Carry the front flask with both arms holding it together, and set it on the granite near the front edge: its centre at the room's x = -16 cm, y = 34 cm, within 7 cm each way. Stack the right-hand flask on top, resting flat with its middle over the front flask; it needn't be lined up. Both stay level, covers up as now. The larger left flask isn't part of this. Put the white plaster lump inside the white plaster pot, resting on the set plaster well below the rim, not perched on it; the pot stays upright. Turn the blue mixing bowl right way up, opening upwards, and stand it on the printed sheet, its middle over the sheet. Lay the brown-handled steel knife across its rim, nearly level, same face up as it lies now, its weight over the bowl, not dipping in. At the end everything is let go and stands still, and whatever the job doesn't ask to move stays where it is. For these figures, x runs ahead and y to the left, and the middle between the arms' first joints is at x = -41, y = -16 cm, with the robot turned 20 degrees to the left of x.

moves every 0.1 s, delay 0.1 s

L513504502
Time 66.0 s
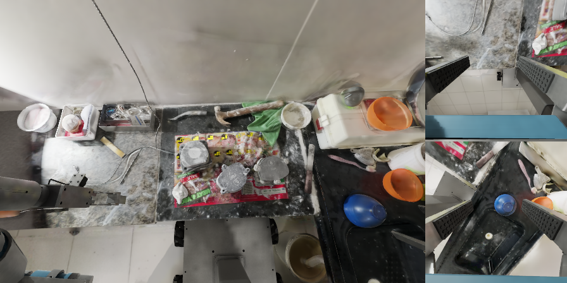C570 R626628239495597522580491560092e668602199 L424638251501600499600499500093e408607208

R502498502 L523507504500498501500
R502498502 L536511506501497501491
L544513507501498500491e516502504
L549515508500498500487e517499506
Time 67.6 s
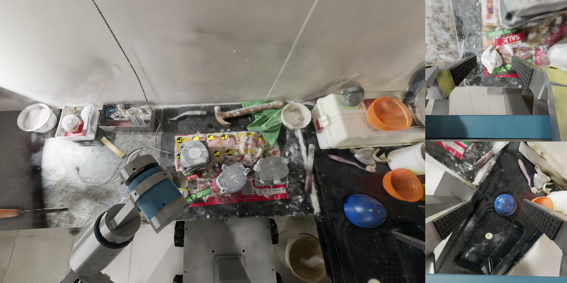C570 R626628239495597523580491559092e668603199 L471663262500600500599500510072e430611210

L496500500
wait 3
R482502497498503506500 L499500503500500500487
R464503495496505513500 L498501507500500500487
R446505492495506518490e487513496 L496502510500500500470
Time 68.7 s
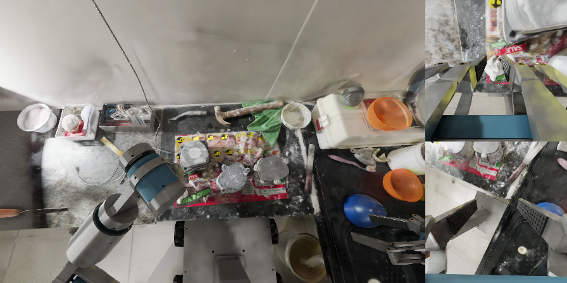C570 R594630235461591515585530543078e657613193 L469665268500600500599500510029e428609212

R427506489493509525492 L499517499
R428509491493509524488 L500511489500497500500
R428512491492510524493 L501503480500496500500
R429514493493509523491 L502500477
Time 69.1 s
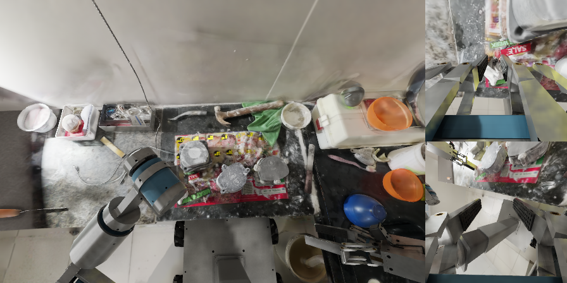C570 R562633230432572514572564526063e643627174 L469669266500600501599500513027e428611209

R429518494493509522494 L503500477
R431521497493509521491 L503501477
R432523498493508520494 L503501476
R432524499493508520492 L502500477
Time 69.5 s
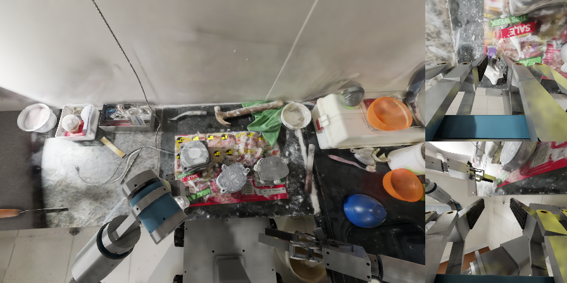C570 R531641229414548518550586511052e625633147 L471669256500600501599499514027e428616204

R431525499493508520495 L502500478
R435524500494507518492 L502501481
R438522501494507516495 L501501486
R446519501495505511500 L501501492
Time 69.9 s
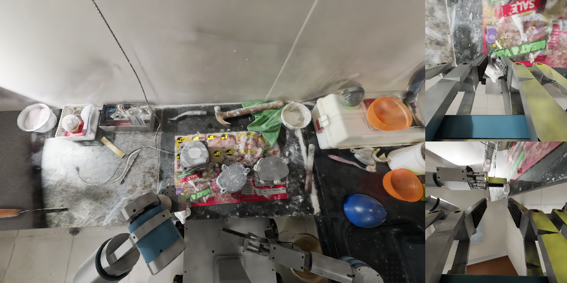C570 R506651228407528524528596500044e608630131 L472669249501600501599499514027e428620200

R453516502497502506500 L500501497
R500500500500500500500 L500500500500500500500
R500500500500500500500 L500500500500500500500
R489508501 L499502497
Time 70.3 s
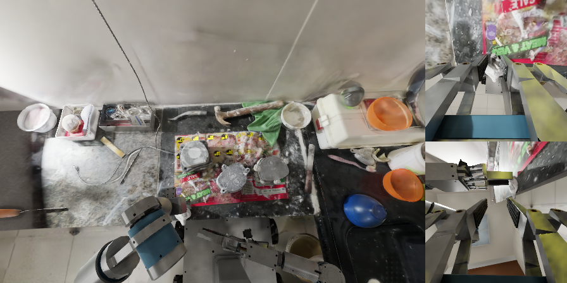C570 R491654228405518527518598495041e598628130 L472669247501600501599499514027e428620199

R493502498
hold
hold
hold
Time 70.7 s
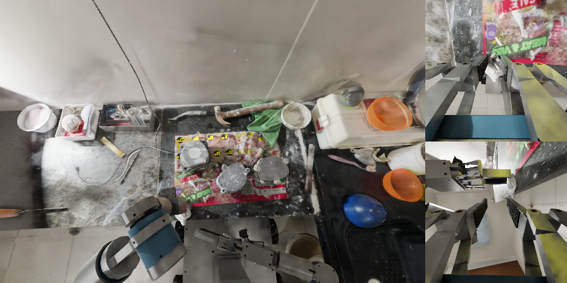C570 R488656228405518527518598495041e597627131 L472669247501600501599499514027e428620199

hold
R496508501 L499492504500500500505
R493516503 L497483510500500500505
R489522504 L492470512500501499500
R487525505e501504515 L488460510501503499500
R484521505e501504516 L474465511506516495506
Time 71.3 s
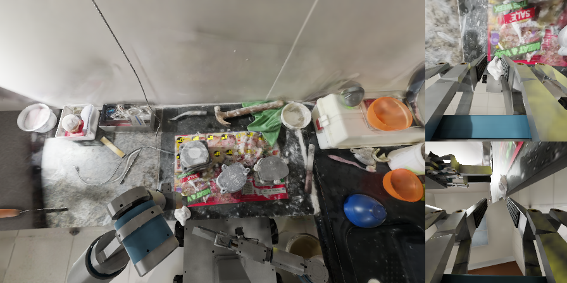C570 R485664229405519527518598495041e595628134 L469660250501600500599499513030e426617203

R481516504 L462473513510528491506
R479509503 L456479512511530490508
R478503502 L456482510511531490505
R482501501500500500489e499501509 L461487508509525492506
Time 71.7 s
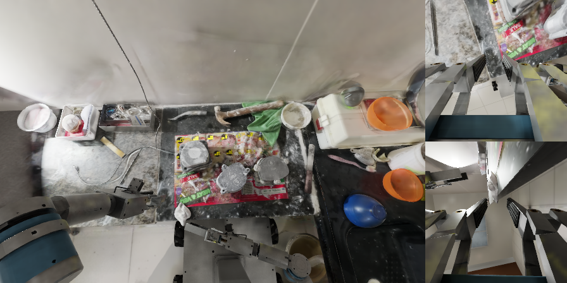C570 R478671231406519527518598495041e593628139 L456649255514598511597489477036e410614202

R485499501500500500489e503503508 L471489506507519493500
R492500500500500500464 L485494503504510497500
R499500501500500500470 L496499501
R500500500500500500484
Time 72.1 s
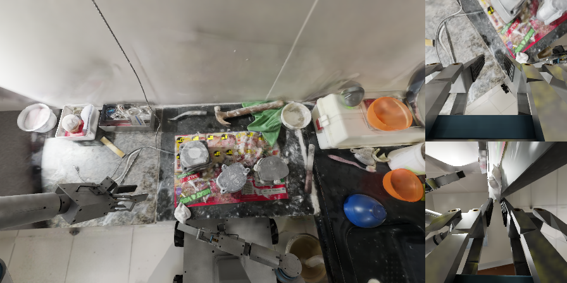C570 R472671231406519527518598495012e592629141 L443644257527595515584484447041e397613195

R500500500500500500494 Le495498500
R500500500500500500494 Le494497499
R500500500500500500494 Le494497499
Le494497499
Le494497500
Le494497499
Le494497500
R502487501499501500494
R503474501498503501494
R506465502498504501494
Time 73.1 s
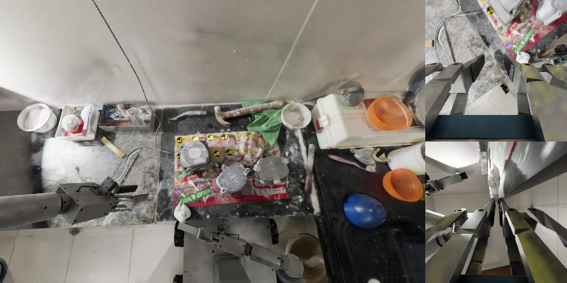C570 R472666232406518528517598493007e593629140 L444644257527595515584484447041e397613195

R508458503497505501494e514502486
R513459509495507500494e515502488
R519461515494509500494
R528468526493511501494
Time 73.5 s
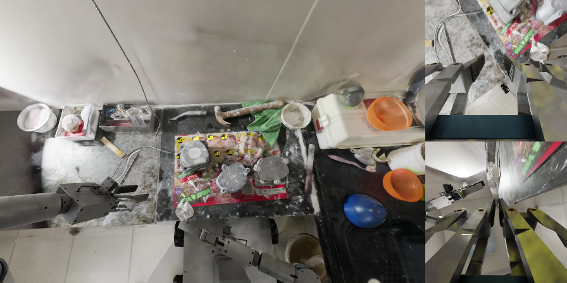C570 R477649235409520536515598484007e597629134 L444644257527595515584484447041e397613195

R536474534491513501494
R543481542490516501494e499499501
R545483546489517502494e498500506
R547485547490516501494
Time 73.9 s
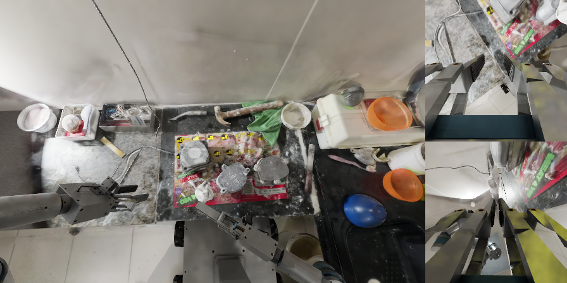C570 R493639251418525551507594466006e595627133 L444644257527595515584484447041e397613195

R548487547490515501494
R547489546490515502494e493502524
R548491547490515502494e500505531
R549495547492513500495
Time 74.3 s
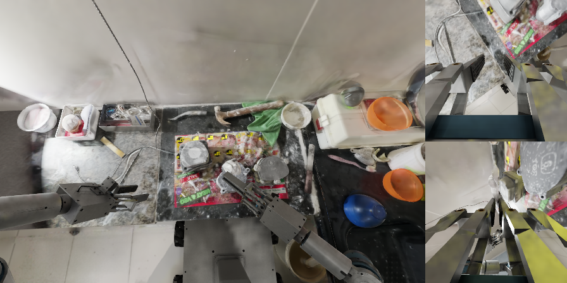C570 R510634269429531563495587451006e590627138 L444644257527595515584484447041e397613195

R550498548492512501495
R550500547492511501495e512505543
R550500548492512501495e521506546
R551500548493511501495
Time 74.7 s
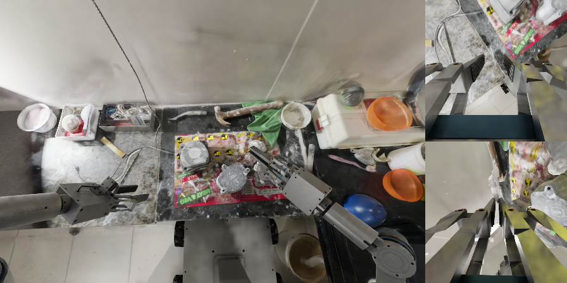C570 R534633293443541571482579441006e591628157 L444644257527595515584484447041e397613195

R551501547493511501495
R549501547492511501495
R549500546492511501495e520493547
R544504542494509501495e525494540
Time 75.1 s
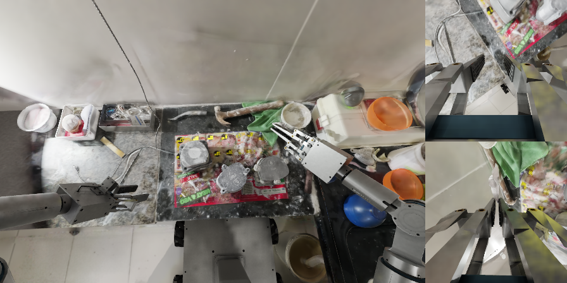C570 R555635313454549574470570435006e595627176 L444644257527595515584484447041e397613195

R542508539496507500495
R534511532497505500495
R526513526499503500495
R519512519
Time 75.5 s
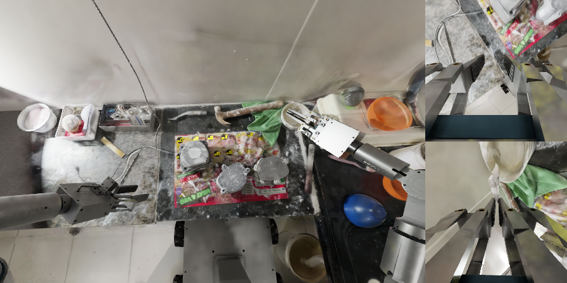C570 R570640329461554575464566434006e602624189 L444644257527595515584484447041e397613195

R514511514
R507506507
R502501502
hold
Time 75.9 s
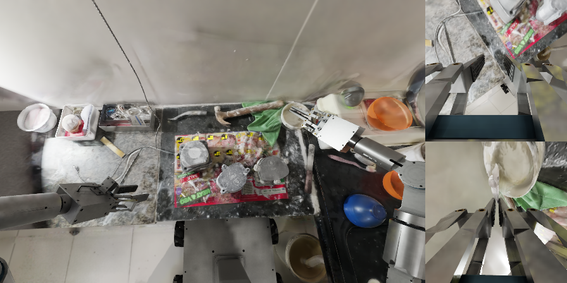C570 R576644333462554575463565434006e605623192 L444644257527595515584484447041e397613195

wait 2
R504504499499501501495
R507507498498502503495
R507510498499501503495
R506513498499501502495
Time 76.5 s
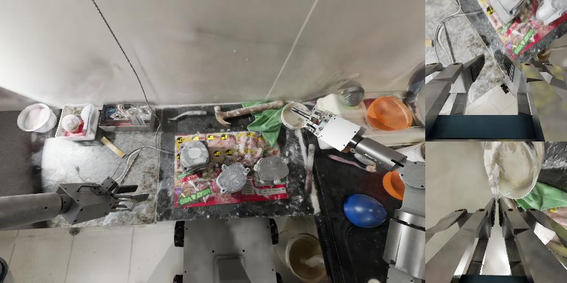C570 R577645333461554575461564434006e606623192 L444644257527595515584484447041e397613195

R504511498
R502508499
R501505500500500500514
R500502500500500500506
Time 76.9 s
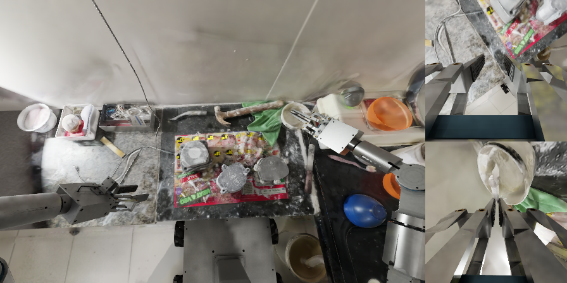C570 R578649333461554575459563434006e606624190 L444644257527595515584484447041e397613195

R500501500500500500515
R500500500500500500510
R500500500500500500507
hold
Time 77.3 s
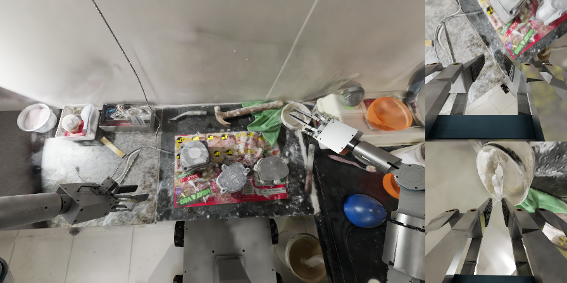C570 R578649333461554575459563434020e606624190 L444644257527595515584484447041e398613195

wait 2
R503495493 L506500500501502498500
R507491487 L511500501503504497500
R511486477 L513500502503505497500
R513482468 L513500501503504497500
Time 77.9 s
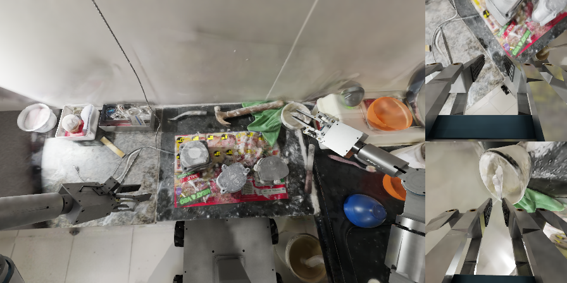C570 R580647329461554575459563434021e607625187 L447644258531594516581483443041e405616195

R513483460501499499500 L514500502504505497500e567517500
R512484455502498499500 L517500502505505497500e576514499
R501489462511490494506 L521500501504505495500
R491494470520483489506 L522500502505506495500e535503495
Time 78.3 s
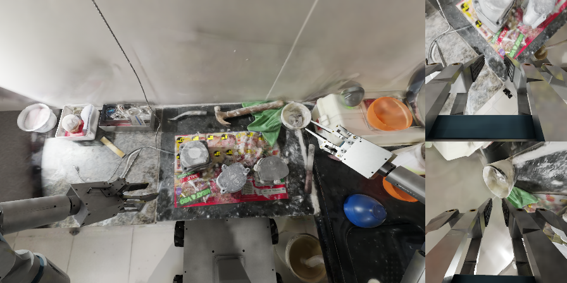C570 R586638312459551576464568436021e611630176 L453644259536591519574484435041e428621195

R483499477525478487510 L523500503505507495496
R478501483528475486507 L525500503505508494500e516503493
R478500485528475487510 L524500503506509495495
R477500485528475486507 L524500502506509495500
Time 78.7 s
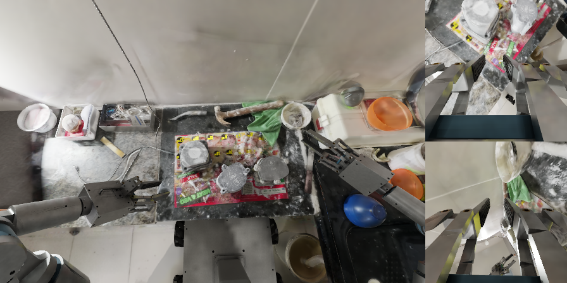C570 R577637303440530575501593464031e623633162 L463644261545587522565485425037e439622193

R477500486528475486511 L524500502506509495500
R477499486528474486508 L524500503506509495500
R477499486527473485510 L524500503507509494500e486507489
R477500486526473484507 L523500503506509494500e481507489
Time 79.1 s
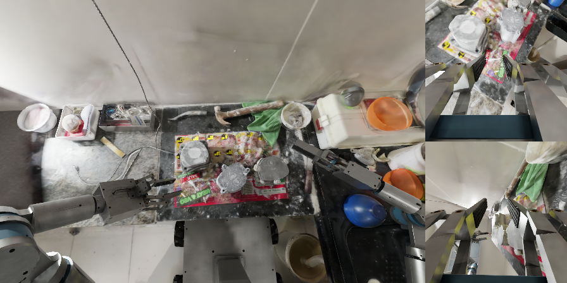C570 R568638297421516559526596508042e630632167 L472644262553581523554488417036e441624189

R478501487524474483510 L522501502506509495494
R479503488522476483507 L522500503506508496494
R480503488521476482509 L523501502505508496495
R480505487519476481506 L522500502505508495500e485503494
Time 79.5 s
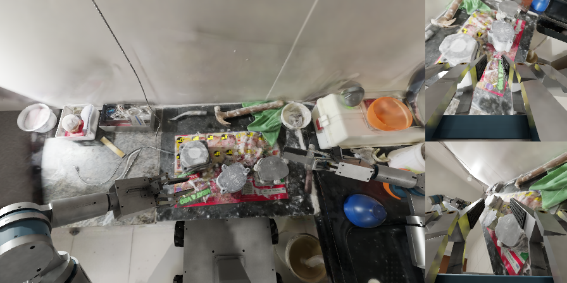C570 R557639289406522527535572560053e636625188 L483644264563574523540493409030e436626185

R481506488519477481509 L519502502505507496500e481504494
R481506488519477481506 L516505503504505497500
R480506488519476480509 L514507502503504497500
R480505489520477480506 L512508502502503498500
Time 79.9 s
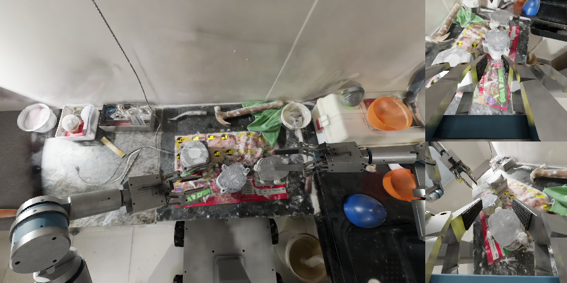C570 R551642284409542506527544586061e636617203 L491645265569569521532498405030e433627184

R480506489520477480509 L510508502501502499500e490502497
R481508488519477480507 L508508501e488502497
R480512491515482484507 L505508501501501500500
R481517493511486488505 L504507501
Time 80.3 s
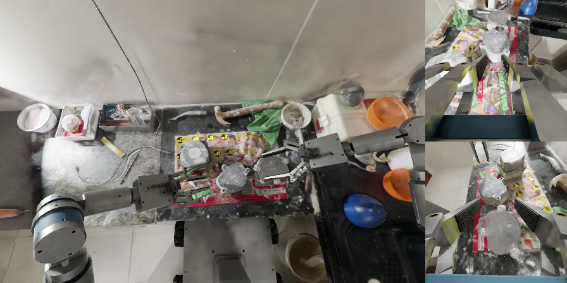C570 R543646278426567493501511599070e631608215 L495648266571567520528500404029e430628182

R485519495507492493500 L504507501
R487519497503497497500 L504508501
R493512498 L503504500e493501498
R498503500 Le492500500
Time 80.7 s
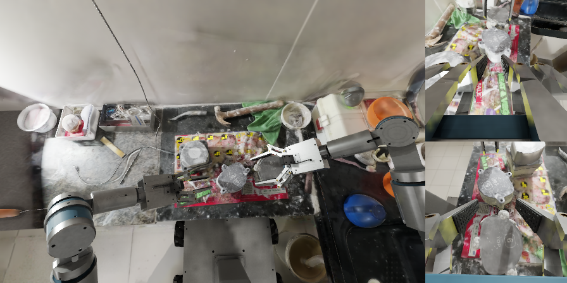C570 R535654275436576492487500599074e625607217 L497652266572567520528500404029e430629181

hold
hold
hold
R497507502 L502509498
R494515504 L504518496
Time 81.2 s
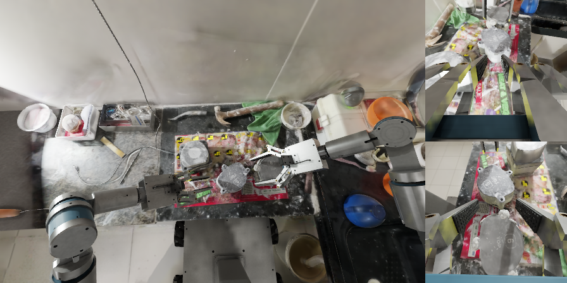C570 R535655276436576492487500599074e624607217 L498652266572567520527500404029e429629180

R493520502 L506523498
R492523499 L508524501
R493520497 L507519501e495502494
R495515498 L505515501e492501496
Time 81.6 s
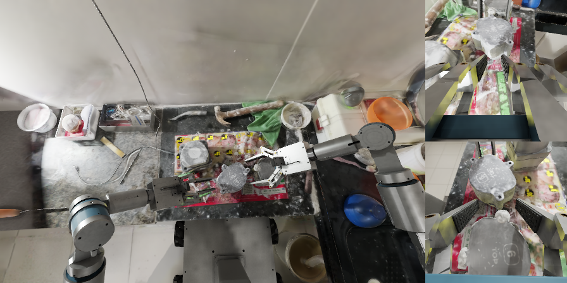C570 R532663276436576492487500599074e622609216 L500661266572567521528500404029e430630176

R496510499 L504511501
R496508498 L504508501
R495504498 L505503501
R495500499e491500500 L505500501
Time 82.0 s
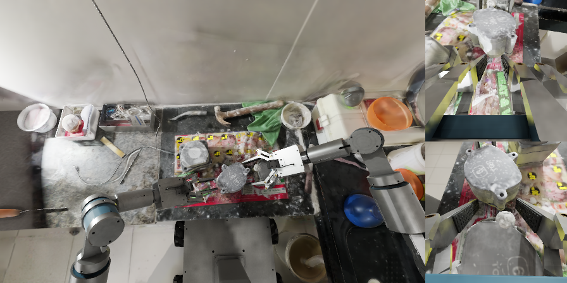C570 R530667275436576492487500599074e620610214 L502666266572567520528500404029e429630175

R494498499e490500500 L506498502
R493497497 L507497503e495499504
R494497498 L505497502e493499503
R495498499 L504497501
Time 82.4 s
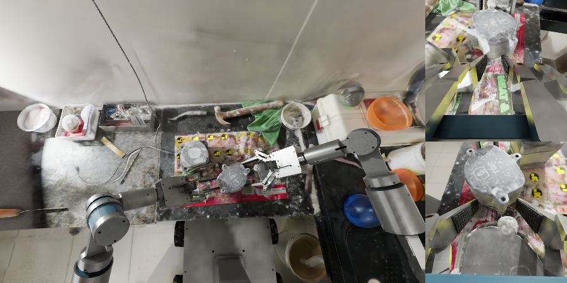C570 R529668275437577492487500599074e618610214 L504666267571567521528499404029e429630176

R496498499 L504498500
R498499499 L502499500
R498498499
R498498500 L502499500
R498499499 L502499500
R498498499 L502498500
R497498500 L502498500
R497499499 L502499500
R498498499 L502499500
R498498499 L502498500
R496497499 L503497500
R495495499 L505495500
R495491499 L505492501
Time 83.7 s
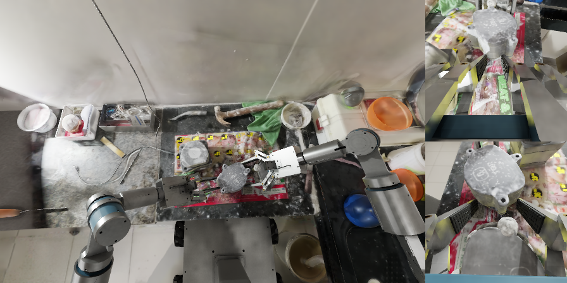C570 R529668275438578492487500599077e618610214 L504666267570568520528500404030e428630177

R495488498 L505489501
R495485498 L504485501
R495483498 L503483500e493498506
R495484499 L504485500e492498505
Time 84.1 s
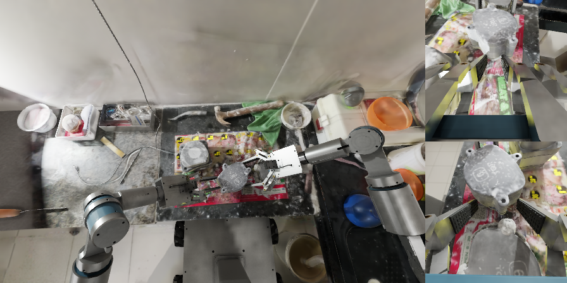C570 R529664275438578492488500599077e618610214 L504662267570569520528500404030e428629179

R495487499 L504488500
R496492498 L504492500
R496495498 L503495500
R495496498e494500500 L503497500
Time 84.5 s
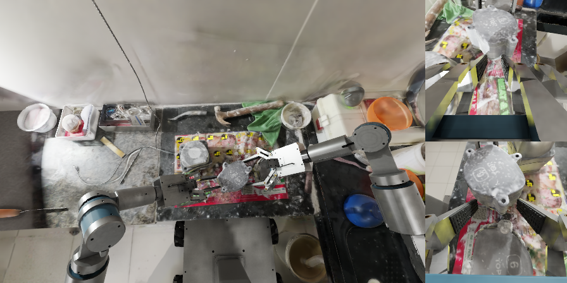C570 R529661275439578492488500599077e618609215 L504659267570569520528500404030e427629180

R495496498e494499500 L504497500
R495497498 L504497500
R495497499 L504497500
R495496499 L503497500
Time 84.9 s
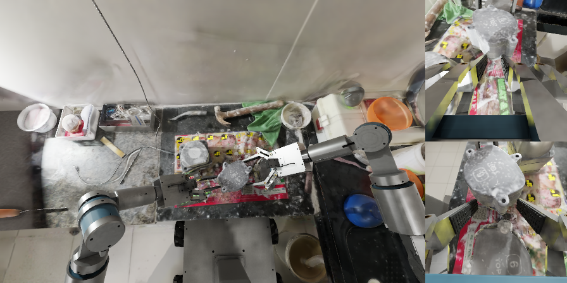C570 R529661275438578492488500599077e617609215 L504659267570569520528500404030e426629180

R496496498 L503497500
R496497498 L504497500
R495497498 L504497500
R495496498 L503497500
R484494494499500503500 L491495496500501498500
R472492489499502505500 L479492492500503498500
R461490484499504507500 L468491489501505498500
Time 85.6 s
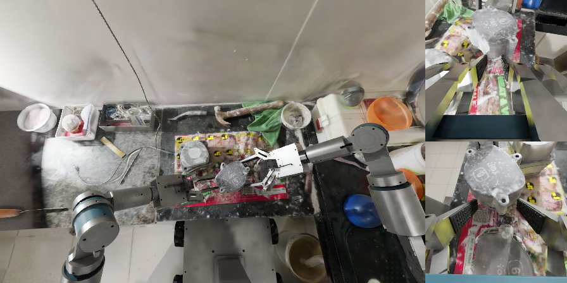C570 R525660273437577492488500599077e615610214 L501658266570568519527499404030e424629180

R454489481499505508500 L460490487501505497500
R450489479500505509500 L455490485500506497500
R448489478500505510500 L454490484500506498500
R447489479500506509500 L453491485500506498500
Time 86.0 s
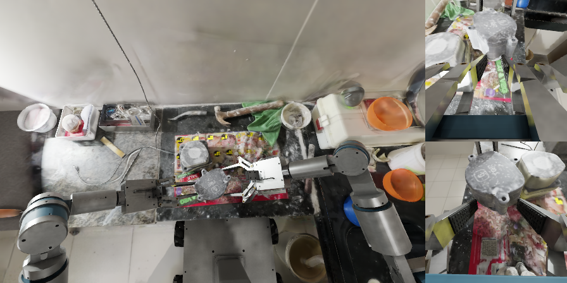C570 R506657266428570497496500600078e609616206 L482655260574566514520499402030e411627178

R447490480499506509500 L453492486500506498500
R447491482499505510500 L452493488500506498500
R446492484500506509500 L451494490500506497500
R445493487501506509500 L451496493500506497500
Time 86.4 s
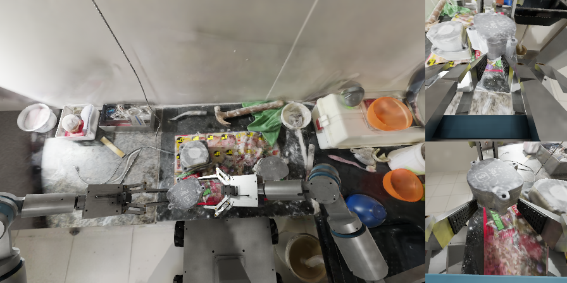C570 R484654258420560504505500600079e600622195 L461652254576564508511499401030e398622177

R445495489500506509500 L450498495500506498500
R445497490500506506500e479499489 L450499496500507498500
R445498492500506504506e479494496 L450501497500507499500
R450499494500506502500 L454502500500505499500
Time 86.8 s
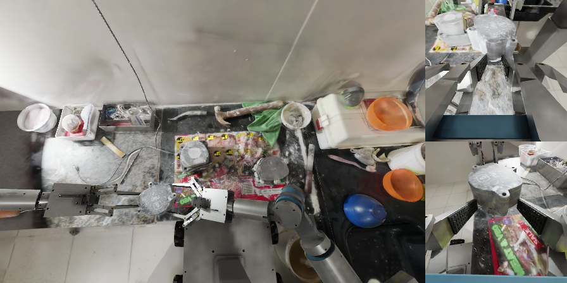C570 R464654253416553511513500599079e592623187 L441653252578562501503499400030e388615179

R454501494500505501500 L458504500500505499500
R463506495500504501500 L468509500500504500500
R471510496500503501500e489492506 L476512500500503500500
R479510498e497494510 L484512500
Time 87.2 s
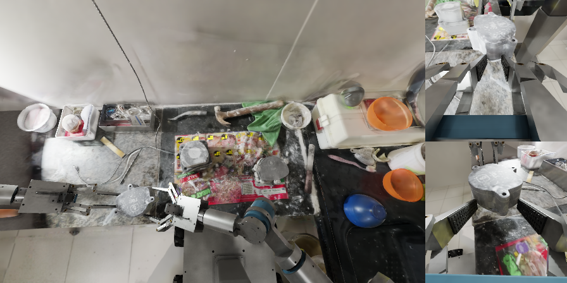C570 R445658251417552518521500598079e581619185 L421657251578562495494499400030e379606185

R486507499 L490510501500501499500
R492502499 L496504501
R496497500
R498496500 L502499500
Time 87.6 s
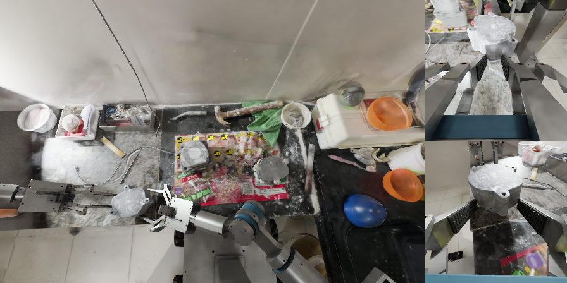C570 R440662250417552519522500597079e579617187 L417660251578562494493499400030e378603187

R498497499 L502499500
R498497499 L502499500
R498496500 L502499500
R498497500 L502499500
R498497499 L502498500
R498501499 L502505500
R498507500 L502511500
R498507500 L501510500
R498505499 L501508500
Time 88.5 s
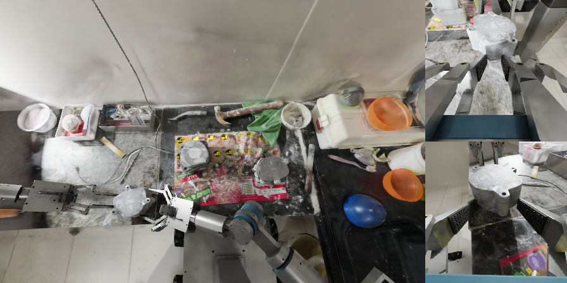C570 R440665250417552519522500598079e579617187 L417663251578562494493499400030e378603188

R499503499e507501507 L501506500
R500502499e509501509 L500504500
R501501500 L499502501
R501501500 L498502501
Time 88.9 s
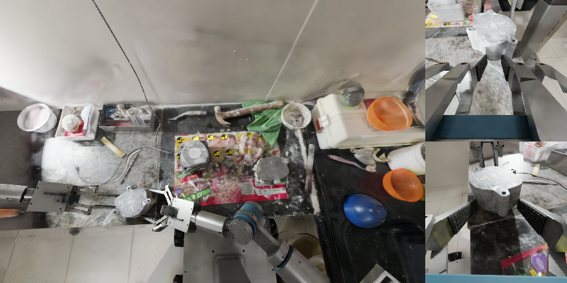C570 R440667250416552519522500598079e581617189 L417666251578562493493499400030e379604188

R503501500 L496502501
R505501500 L495502501
R508500499e515505506 L492500501
R511498499500501500514e518505508 L489497501
